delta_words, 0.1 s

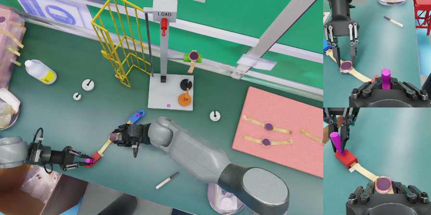R -207 978 107, -69 72 1, 1 -1 100, 37. L -285 947 7, 73 68 -8, -12 1 -99, 17. Camera 997, 0 97 24, 100 0 0

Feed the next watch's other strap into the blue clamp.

R right 4 up 3 near 2 cw 3 close 37 L left 9 down 9 away 1 ccw 1 tipleft 2 close 17
